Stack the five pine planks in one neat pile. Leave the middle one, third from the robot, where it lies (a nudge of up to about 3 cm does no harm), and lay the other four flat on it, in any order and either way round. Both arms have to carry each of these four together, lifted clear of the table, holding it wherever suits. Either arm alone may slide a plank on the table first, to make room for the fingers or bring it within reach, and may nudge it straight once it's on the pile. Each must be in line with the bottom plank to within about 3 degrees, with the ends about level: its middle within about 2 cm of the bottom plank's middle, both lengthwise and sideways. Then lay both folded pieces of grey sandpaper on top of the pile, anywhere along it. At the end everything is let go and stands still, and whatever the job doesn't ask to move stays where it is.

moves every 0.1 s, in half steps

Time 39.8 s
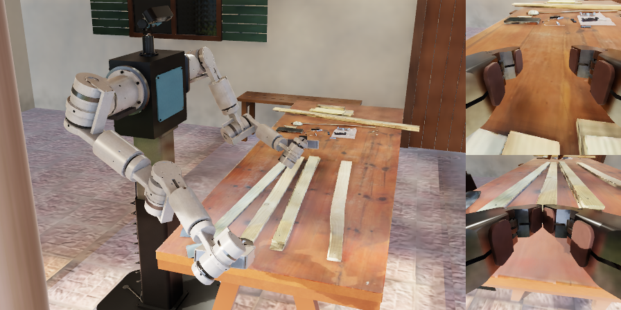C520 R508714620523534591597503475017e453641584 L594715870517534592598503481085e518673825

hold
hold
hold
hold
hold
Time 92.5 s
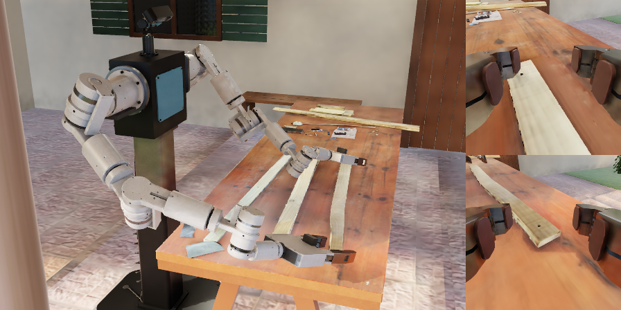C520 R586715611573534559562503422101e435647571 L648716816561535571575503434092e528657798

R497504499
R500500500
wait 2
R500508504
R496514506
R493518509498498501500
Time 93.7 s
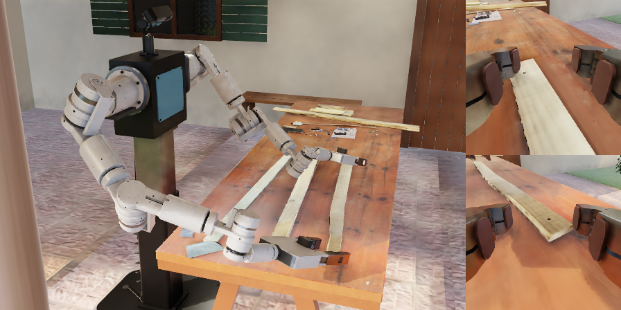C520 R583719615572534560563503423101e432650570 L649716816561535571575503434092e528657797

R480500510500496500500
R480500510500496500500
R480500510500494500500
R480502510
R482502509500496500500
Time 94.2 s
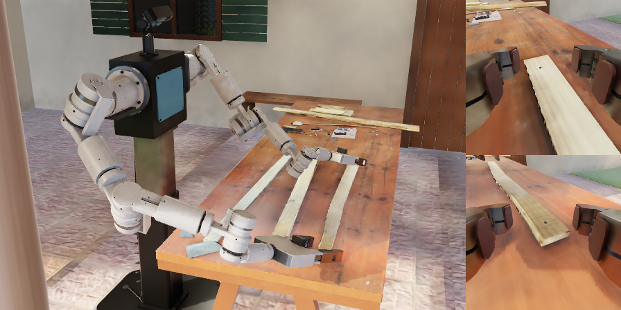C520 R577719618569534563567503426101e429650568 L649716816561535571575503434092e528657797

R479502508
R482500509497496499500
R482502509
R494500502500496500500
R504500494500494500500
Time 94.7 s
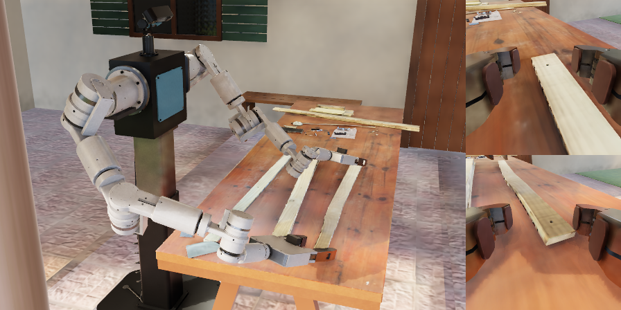C520 R573719621566534567570503429101e428650568 L649716816561535571575503434092e528657797

R519496499500494500500
R525496504500494500500
R527496516500496500492
R527498526500500500492
R521500522
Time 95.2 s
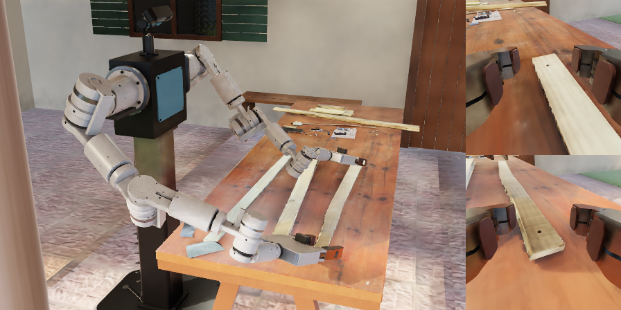C520 R579718623565534568572502430094e439648574 L649716816561535571575503434092e528657797

R513500519
R507498512
Re510502511
Re510502509
Re509500507
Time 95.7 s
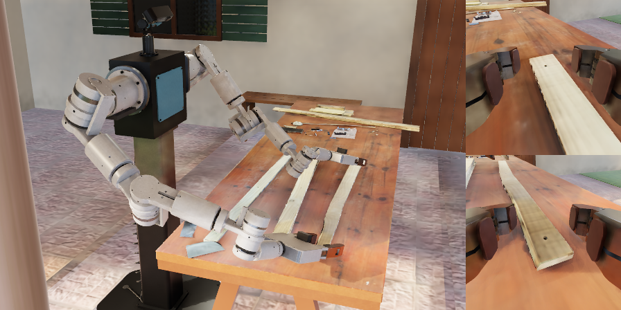C520 R581719625565535568572502431094e440648576 L649716816561535571575503434092e528657797

Re509500507
Re509500507
Re509500507
Re509500507
R500500500500498500493e509498507 L502500499
R500500500500498500493e509498507 L504502499
R503498501 L504502499
R500500500500500500505 L504500499500502500500
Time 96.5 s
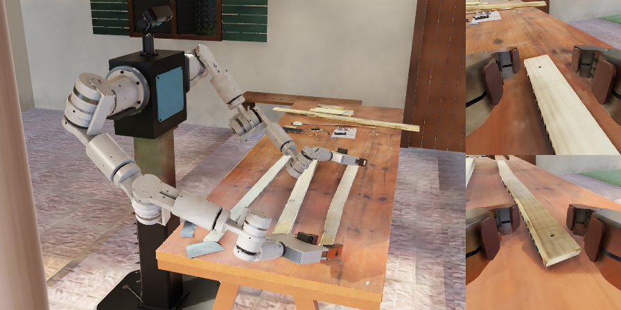C520 R581719625564535568572502431084e441648576 L649716816561535571575503434092e528657796

L506502498
L504504499
L504502499
L504500499
L504500499500502500500e495508504
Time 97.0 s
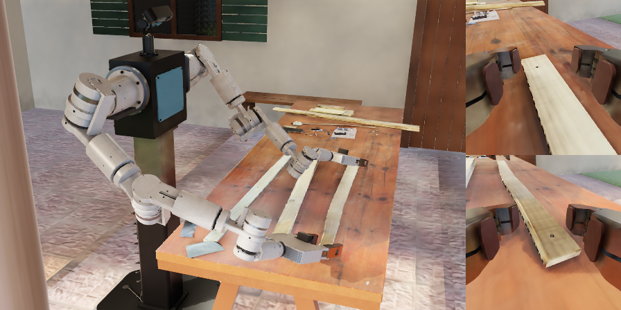C520 R581719625564535568572502431084e441648576 L650716815562534571575503433092e528656796

L504502499e494510507
L504502500
L504502500
L504502499500502500500
L504502499e499506509
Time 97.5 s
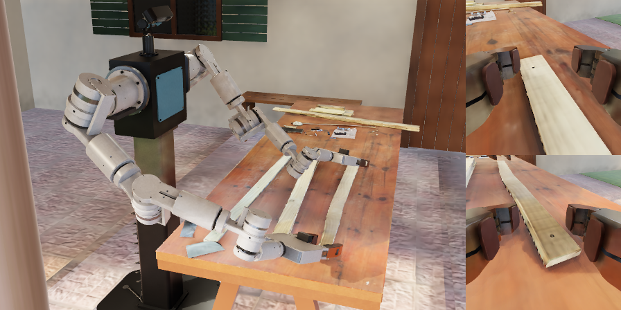C520 R581719625564535568572502431084e441648576 L651716814563535570574503432092e528657796

L502504499
L500506500
L500504500
L501504502
hold
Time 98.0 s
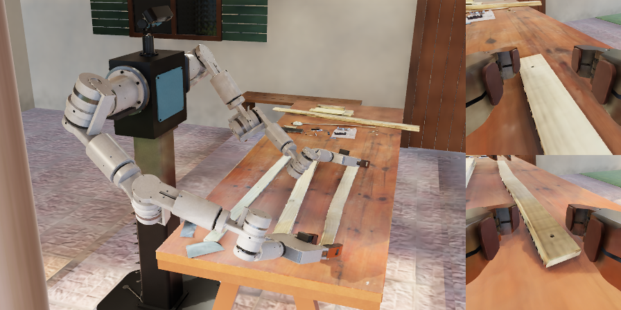C520 R581719625564535568572502431084e441648576 L652717815563535570573503432092e528657796

L500504500
L500504500
L499504498
L500506500
hold
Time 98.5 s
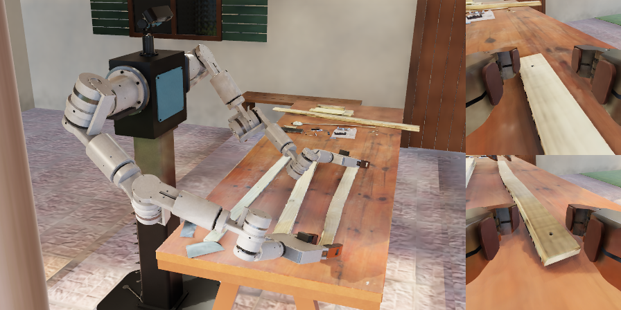C520 R581719625564535568572502431084e441648577 L652718815563534570573503432092e528657796

R497500499
R500500500
R500500500
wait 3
R500504500
hold
R500502500
R500502500
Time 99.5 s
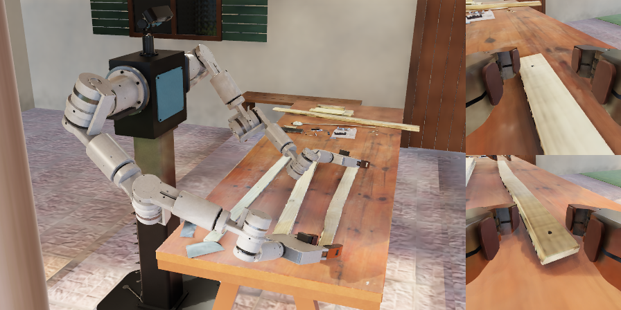C520 R581719625564534568572502431084e442648577 L652718815563534570573503432092e528657796

R500504500
R498504501
R500500500
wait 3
L500494500
L498490501
L492492507
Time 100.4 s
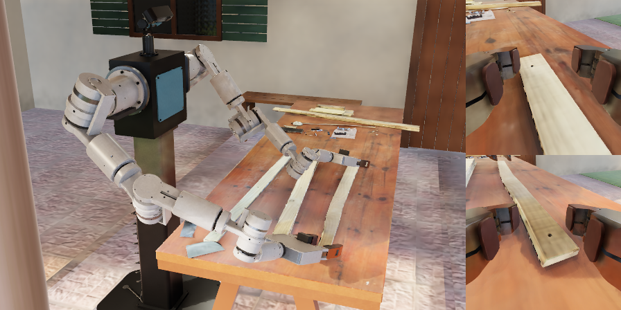C520 R581719625564534569572502431084e442648577 L651717814563534569573502432092e528657796

L488494509500498500500
L488498509e499502498
L489500506501498502500
L493502505e500498494
hold
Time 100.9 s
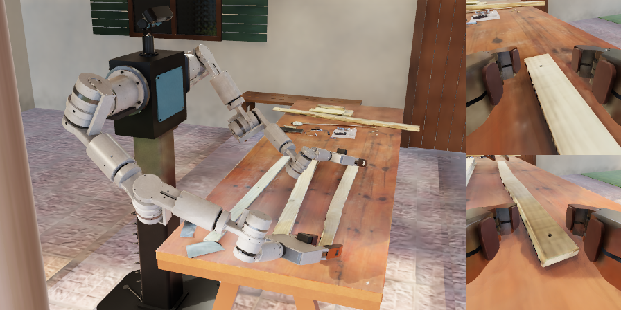C520 R581719625564534569572502431084e442648577 L649717817562535571575503434092e527659798

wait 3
L499500498
L500500496
L500500496
L500500496
L500500496
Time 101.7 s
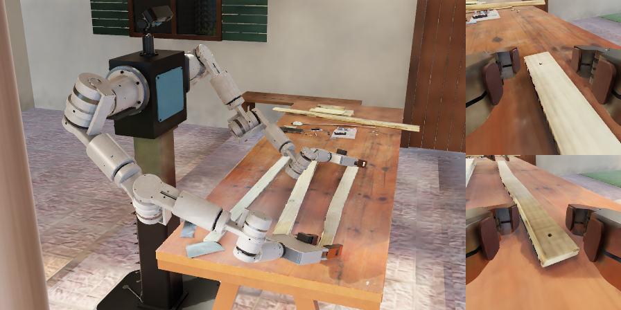C520 R581719625564534569572502431084e442648577 L648717816561535571575504433092e527659797

L501500497
L500502500
L500504500
L500506500
hold
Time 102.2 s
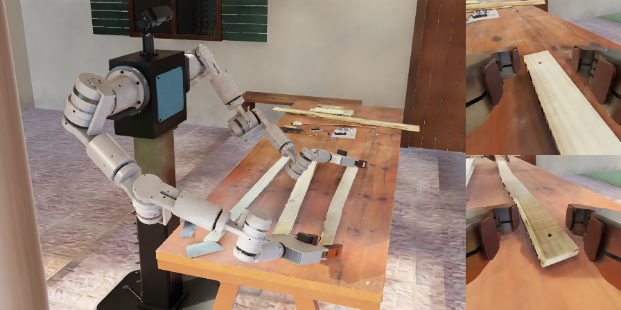C520 R581719625564534569572502431084e442648577 L649718816561535571574504433092e527658797

L499502498
L499504498
L500506500
L500504500
hold
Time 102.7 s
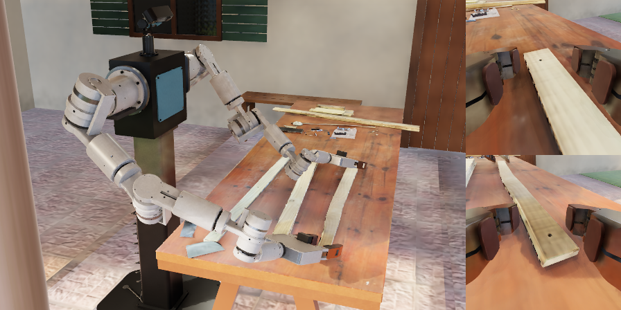C520 R581719625564534569572502431084e442648577 L648719816561535571575504433092e527658796

L500502500
L500504500
L500504500
hold
L500504500
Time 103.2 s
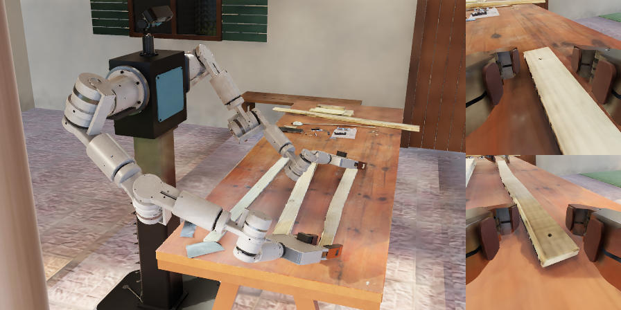C520 R581719625564534569572502431084e442648577 L648720816561535571575504434092e527658796

L499504498
L499502498
L500504500
hold
hold
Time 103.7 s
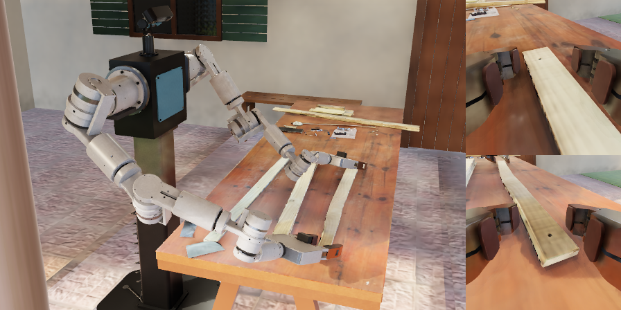C520 R581719625564534569572502431084e442648577 L649720816562535571575503434092e527658795

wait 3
R500500500500500500473 L500500500500500500473
R500502500500500500473 L501502502500500500473
R500502500501500502511 L500502500500500500508
hold
R501500502499500498460 L500500500500500500460
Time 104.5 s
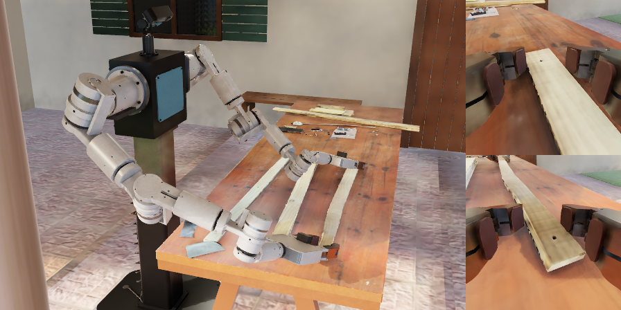C520 R580720625564534569573502432043e442648577 L649720816562535571575502434056e527658795

R501502502500500500460 L500500500500500500460
R499502503501500502480 L500500500500500500464
R501498497500500500484 L500500500500500500479
R501498502502500499484 L500500500500500500478
R500498500500500500484 L500500500500500500478
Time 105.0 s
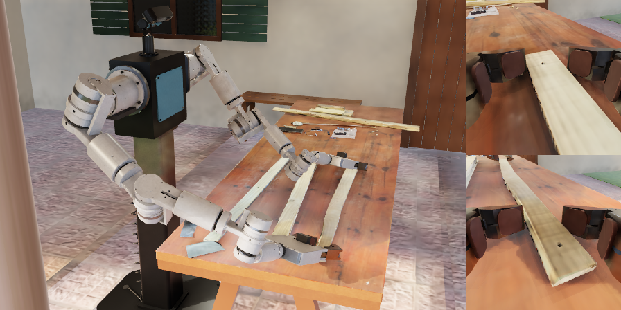C520 R580720625563535569573502432024e442648577 L649721816562535571575503434031e527658795

R500496500 L500494500
R500492500 L500490500
R500482500 L501484502
R500474500 L500476500
R498476501 L500478500
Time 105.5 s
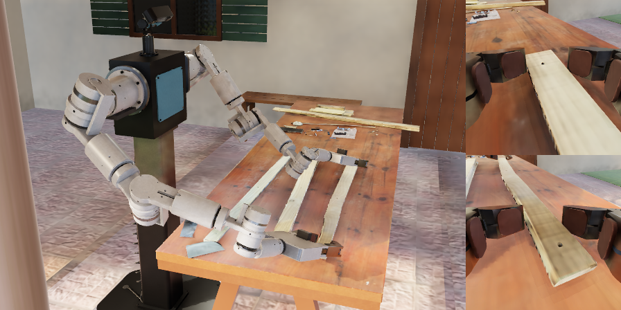C520 R580717625564535569573502432024e440648575 L649716815561535571575503434032e527658797

R499482498e484506491 L501482502
R499492498 L500492500
hold
hold
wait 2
R489492506 L488492507
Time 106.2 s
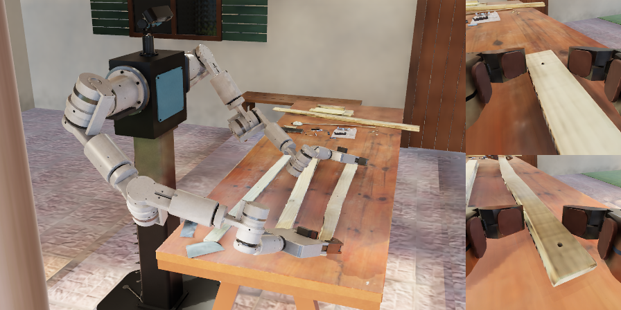C520 R580714625563535569573502432024e438648574 L649714815562535571575503434032e527658798

R479486512 L473486514
R455482523 L446480533500498500490
R439474537502496499490 L421474546
R422482544 L405484554500496500490
R417494548500496500490 L393498561
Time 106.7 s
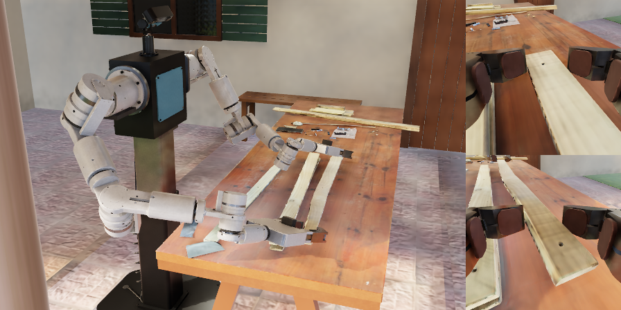C520 R566709634563534570574502433024e420651564 L629709827559535572577503436032e520670816

R411502552499494503490 L393504557498496501490
R412504552 L389508558
R428512542500496500490 L409512548500496500490
R442520534 L431520538
R469520516 L461518521
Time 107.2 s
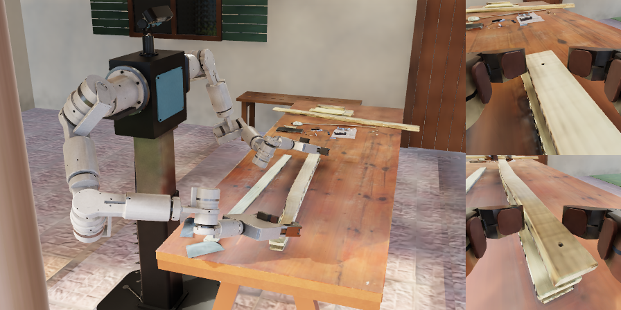C520 R548711646560534572577502436024e404651559 L606711839557535574579503438031e509679831

R486514507e497496497 L486514507
R496506501e503494497 L496508501
R497504499
hold
hold
R502496499500498500540 L500496500500500500540
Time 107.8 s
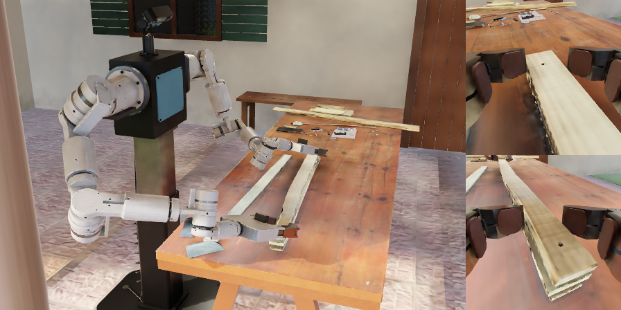C520 R547712646560534573577502436024e403651558 L605712840557535574579503438031e507680832

R502492499500498500540 L500490500500500500540
R502484499500500500540 L500486500500500500540
R498482501500500500527 L500482500500500500521
R490486502499498498524 L493484498500500500515
R482488502499498498505 L488488496
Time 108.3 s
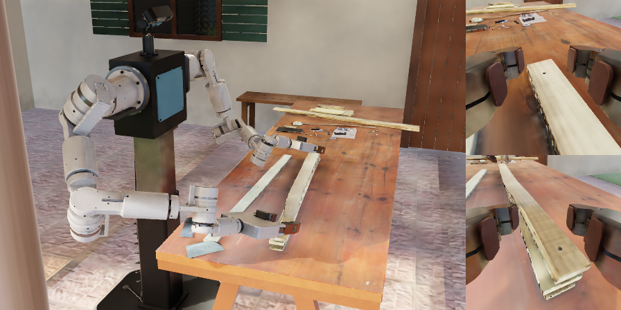C520 R547708645560534572576503436084e402649557 L604709840557535574578504438083e507680832

R448490511500494500500 L462492490e473516491
R416492520498488501500 L439492484e460524489
R394498524498484501500 L420500480
R382498527500484500495 L415504478
R379504525500484500494 L414504476
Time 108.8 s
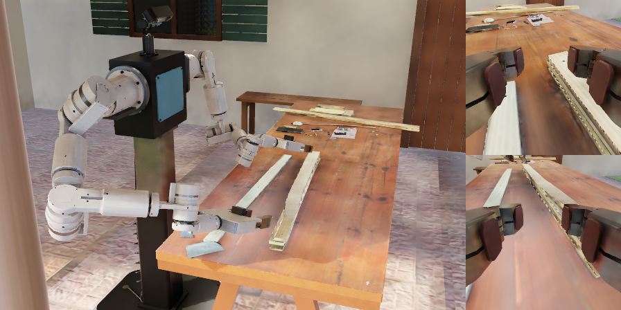C520 R521707651551534579584503445075e389645553 L586706836557534575579504438082e498685830

R379504525500482500505e445470484 L413504477497500499500e439528480
R388508525500484500500e452468486 L419510477e430530479
R393514522500486500500 L420514480
R421528516500492500500 L437530485
R445544512 L457542488e434518488
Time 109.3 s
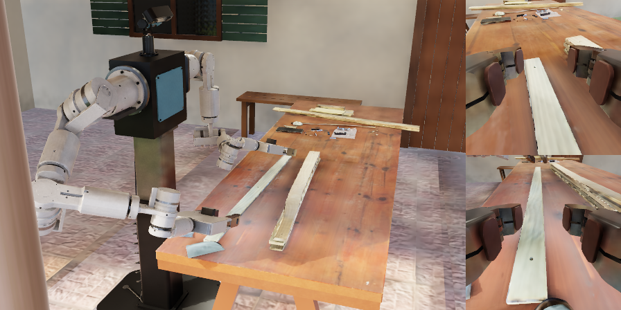C520 R495711658541534585590503456072e377641551 L567710830558535574578502438082e485690826

R467536508 L474536493e438516489
R481526505 L482530498
R492512501 L491516499
R498504501
hold
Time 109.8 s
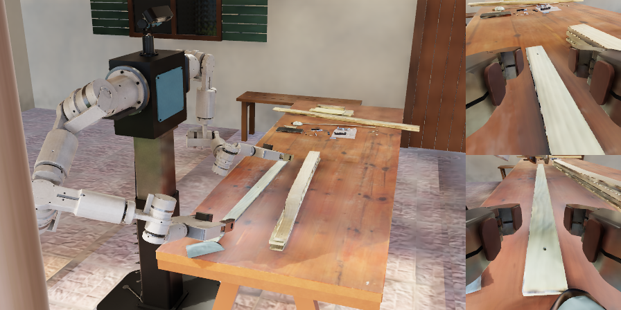C520 R491715659540534585590503456075e375642552 L564715829558535574578503437081e477692824

hold
hold
hold
hold
hold
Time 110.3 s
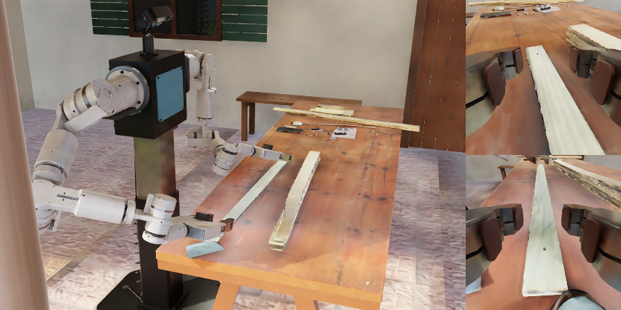C520 R491715659540534585590503456074e375642552 L564715829558535574578503438082e477692824

hold
hold
hold
hold
hold
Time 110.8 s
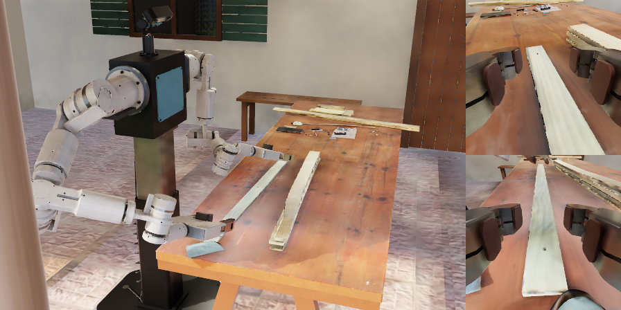C520 R491715659540534585590503456074e375642552 L564715829558535574578503438083e477692824

hold
hold
hold
hold
hold
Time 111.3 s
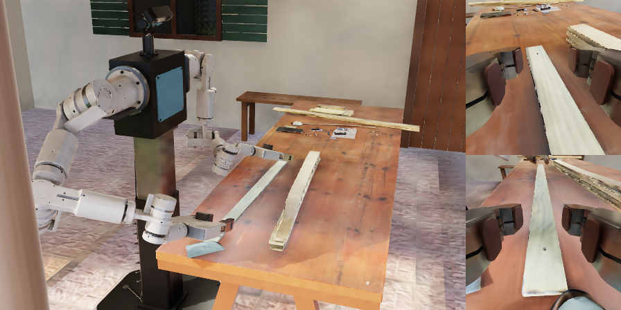C520 R491715659540534585590503456074e375642552 L564715829558535574578503438083e477692824

hold
hold
hold
hold
hold
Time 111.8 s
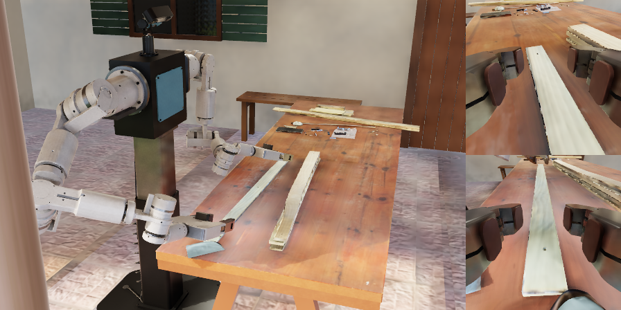C520 R491715659540534585590503456075e375642552 L564715829558535574578503438080e477692824

hold
hold
hold
hold
hold
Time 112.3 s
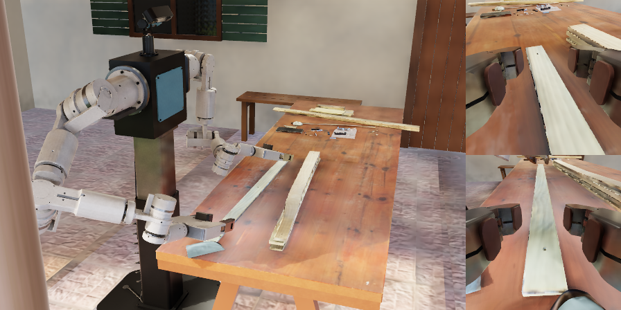C520 R491715659540534585590503456076e375642552 L564715829558535574578503438081e477692824

hold
hold
hold
hold
hold
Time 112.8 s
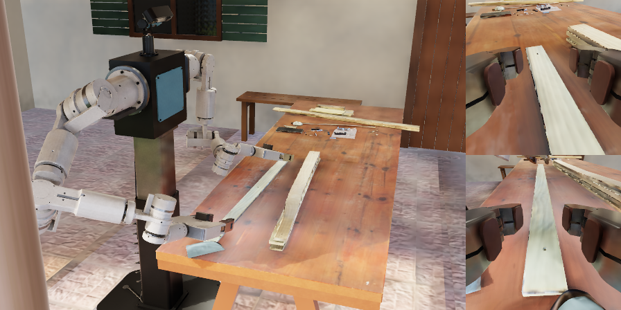C520 R491715659540534585590503456072e375642552 L564715829558535574578503438081e477692824

hold
hold
hold
hold
hold
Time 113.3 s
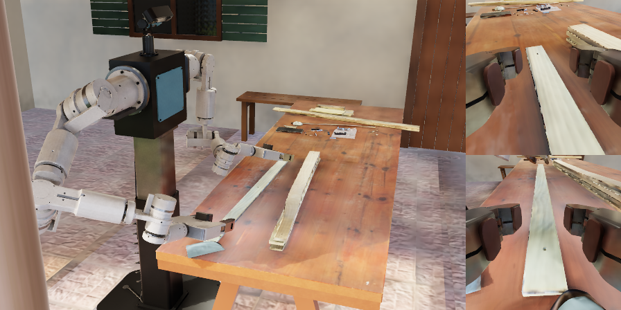C520 R491715659540534585590503456076e375642552 L564715829558535574578503438083e477692824

hold
hold
hold
hold
hold
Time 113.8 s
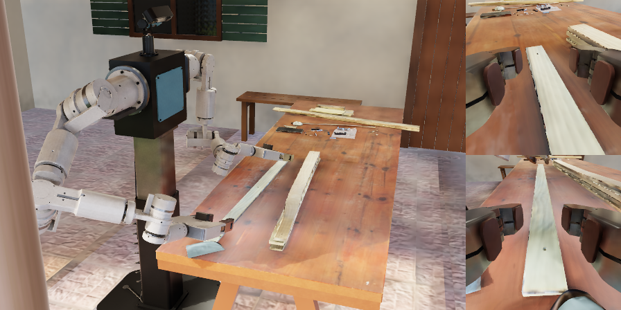C520 R491715659540534585590503456074e375642552 L564715829558535574578503438084e477692824

hold
hold
hold
hold
hold
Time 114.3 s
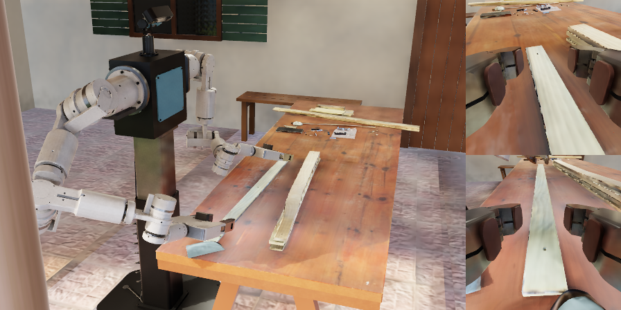C520 R491715659540534585590503456074e375642552 L564715829558535574578503438082e477692824

hold
hold
hold
hold
hold
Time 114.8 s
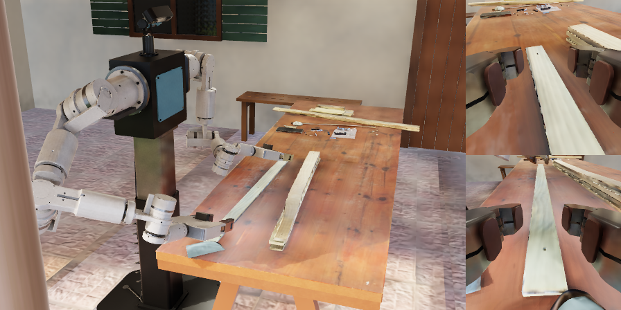C520 R491715659540534585590503456074e375642552 L564715829558535574578503438082e477692824

hold
hold
hold
hold
hold
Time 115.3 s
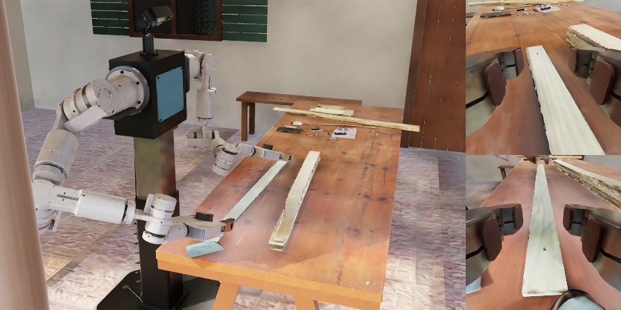C520 R491715659540534585590503456073e375642552 L564715829558535574578503438081e477692824

hold
hold
hold
hold
hold
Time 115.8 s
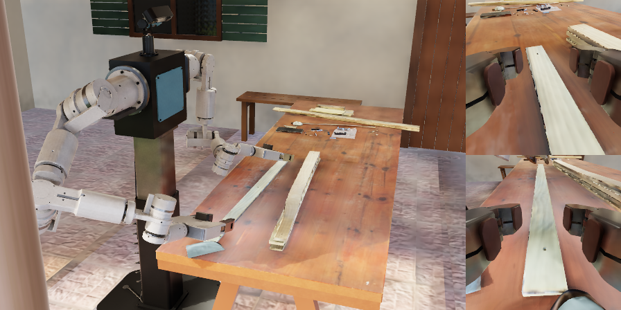C520 R491715659540534585590503456076e375642552 L564715829558535574578503438082e477692824

hold
hold
hold
hold
hold
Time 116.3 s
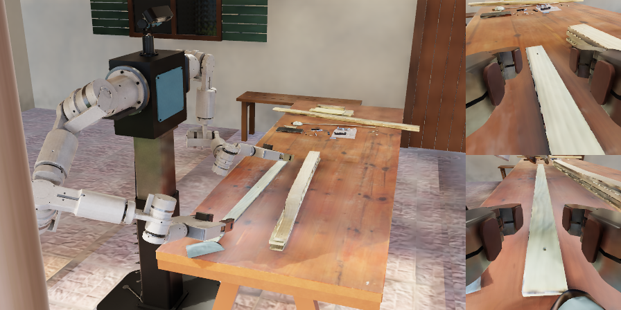C520 R491715659540534585590503456072e375642552 L564715829558535574578503438083e477692824

hold
hold
hold
hold
hold
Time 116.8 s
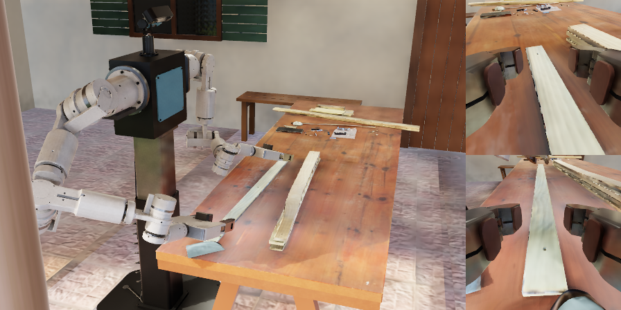C520 R491715659540534585590503456076e375642552 L564715829558535574578503438083e477692824

hold
hold
hold
hold
hold
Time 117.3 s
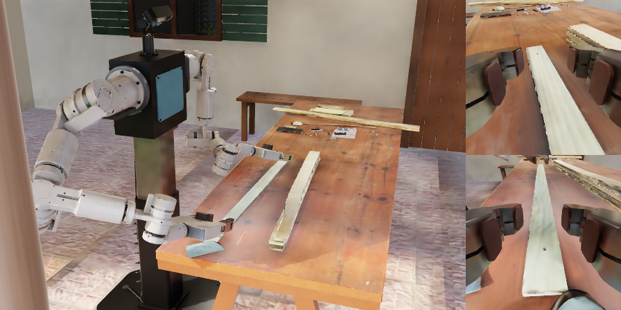C520 R491715659540534585590503456071e375642552 L564715829558535574578503438080e477692824

hold
hold
hold
hold
hold
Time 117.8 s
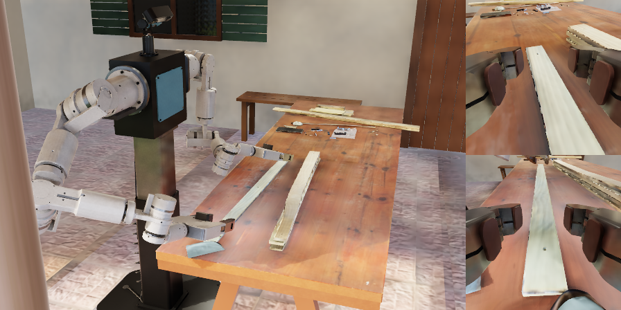C520 R491715659540534585590503456074e375642552 L564715829558535574578503438081e477692824

hold
hold
hold
hold
hold
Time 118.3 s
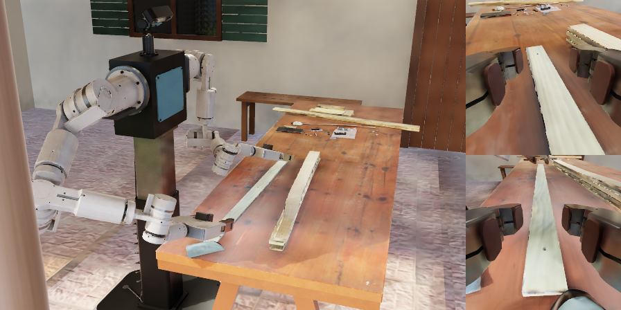C520 R491715659540534585590503456074e375642552 L564715829558535574578503438082e477692824

hold
hold
hold
hold
hold
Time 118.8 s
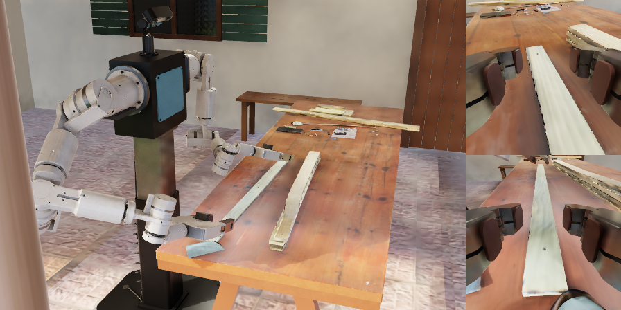C520 R491715659540534585590503456072e375642552 L564715829558535574578503438083e477692824

hold
hold
hold
R500504500
R501504502500498500500
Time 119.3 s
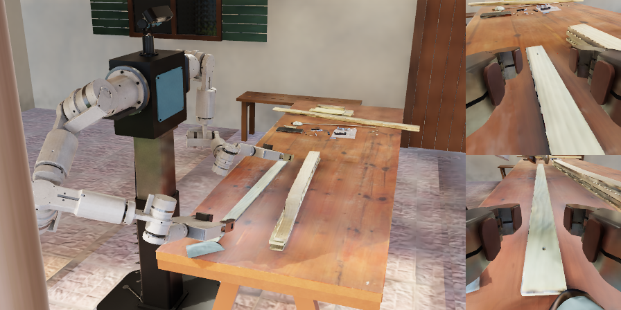C520 R491715659540534585590503456076e375642552 L564715829558535574578503438084e477692824

R501504502 Le473504491
Le468506488
R500504500 L496504501
R500506500 L501502502
R500504500 L501502502
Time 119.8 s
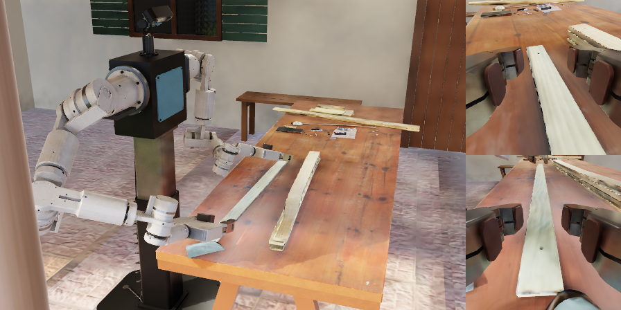C520 R492716659540534585590503456074e376643553 L563715829558535574578502438082e473693823

R498504501 L499504503e471504491
Le468504488
R500504500 L497504503
R500506500 L500504500
R500506500 L500504500
